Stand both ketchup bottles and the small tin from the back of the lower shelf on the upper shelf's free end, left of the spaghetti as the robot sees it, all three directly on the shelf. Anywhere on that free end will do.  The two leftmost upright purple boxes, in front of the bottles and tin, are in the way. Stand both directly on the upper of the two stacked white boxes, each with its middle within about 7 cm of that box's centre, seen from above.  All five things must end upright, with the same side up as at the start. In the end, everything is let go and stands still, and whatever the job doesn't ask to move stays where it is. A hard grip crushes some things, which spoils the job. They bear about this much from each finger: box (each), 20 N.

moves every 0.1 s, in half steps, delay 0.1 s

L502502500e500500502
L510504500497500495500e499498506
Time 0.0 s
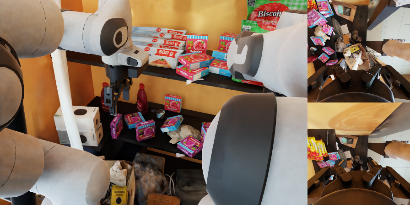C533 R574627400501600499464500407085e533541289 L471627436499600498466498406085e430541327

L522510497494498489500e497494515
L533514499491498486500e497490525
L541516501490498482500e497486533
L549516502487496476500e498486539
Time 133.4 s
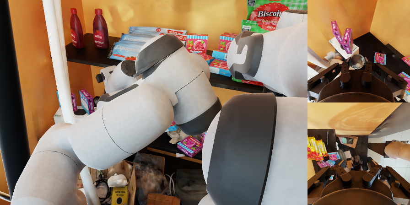C533 R574627400501600499464500407085e533541289 L443662501461576552580500560044e509571378

L454398506
L461396508498496500490
L470392513500494502490
L475392516498494502490
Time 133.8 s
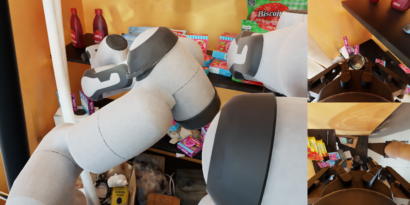C533 R574627400501600499464500407085e533541289 L434640503460576550578500563044e507567374

L475394528498494500490
L471398537500492498490
L462412559500492500490
L461428576498492502490
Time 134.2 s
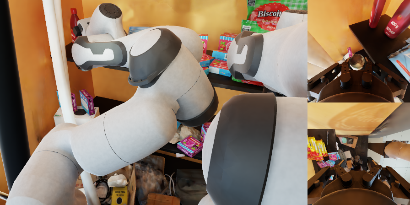C533 R574627400501600499464500407085e533541289 L429621509458577549575499566044e507567376

L464464579498492502490
L471488574498492500490
L477502566500494500490
L487496542
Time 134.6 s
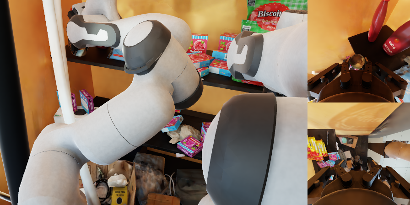C533 R574627400501600499464500407085e533541289 L421614526455577546571500570044e502568392

L485502542500496500490
L485510544
L481512555498496502490
L486504532
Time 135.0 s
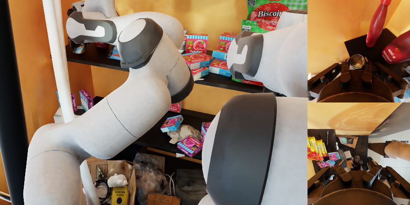C533 R574627400501600499464500407085e533541289 L417616535454577545570500572044e499570400

L496506521
L498510517500498500490
L491514523
L489510523
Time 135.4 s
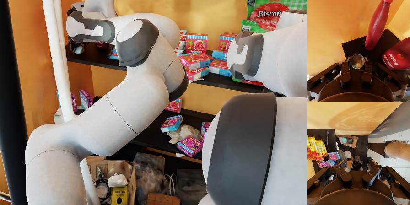C533 R574627400501600499464500407085e533541289 L416618538454577544569500573044e497572404

L498506517502498502490
L500508510
L500512508
L498512509
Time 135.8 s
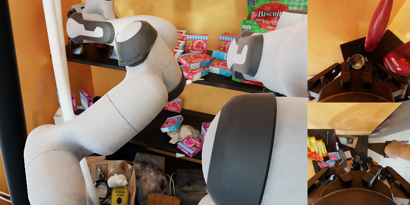C533 R574627400501600499464500407085e533541289 L415620541453577544568500573044e496574407

L496510509
L497506507
L499502504
hold
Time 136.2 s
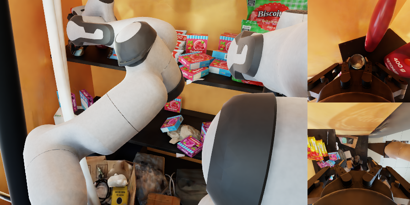C533 R574627400501600499464500407085e533541289 L415622541453577544568500573044e495575408

hold
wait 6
L500500500500500500530
L500502500500500500530
L500502500500500500529
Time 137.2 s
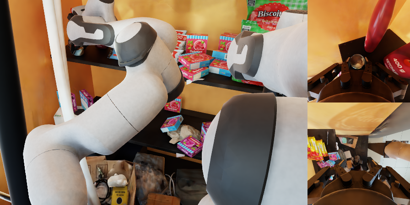C533 R574627400501600499464500407085e533541289 L415622542453576544568500573049e495575409

L500502500500500500521
L500502500500500500513
hold
L504482491
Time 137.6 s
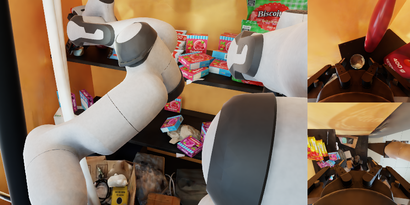C533 R574627400501600499464500407085e533541289 L415622542452576544568500573074e496575408

L509462484
L517444457
L521444438
L519460437
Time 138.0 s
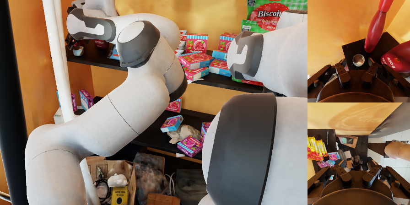C533 R574627400501600499464500407085e533541289 L417613537452576544568500573074e497573404

L515478454
L508490470
L503490475
L502492483
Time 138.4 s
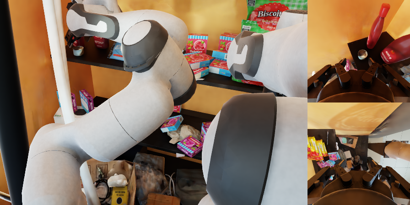C533 R574627400501600499464500407085e533541289 L420608529452576544568500573074e501570395

L505494485
L503496485
L504494483
L504494483
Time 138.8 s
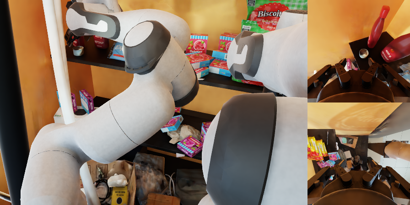C533 R574627400501600499464500407085e533541289 L420606526452576544568500573074e502569392

L505496485
L502496483
L503498487
L500500492
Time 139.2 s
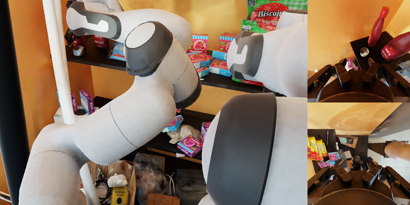C533 R574627400501600499464500407085e533541289 L421605523453576544568500573074e503569390

hold
hold
hold
hold
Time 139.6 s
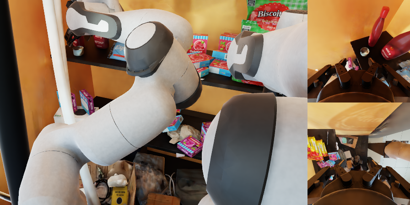C533 R574627400501600499464500407085e533541289 L421605523452576544568500573074e503569390

hold
hold
hold
hold
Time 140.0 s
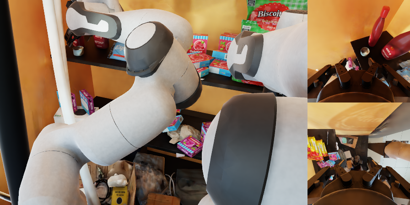C533 R574627400501600499464500407085e533541289 L421606523452576544568500573074e503569390

hold
hold
hold
hold
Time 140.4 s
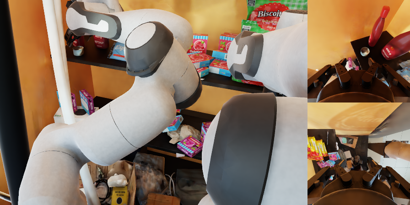C533 R574627400501600499464500407085e533541289 L421606523452576544568500573074e503569390

done
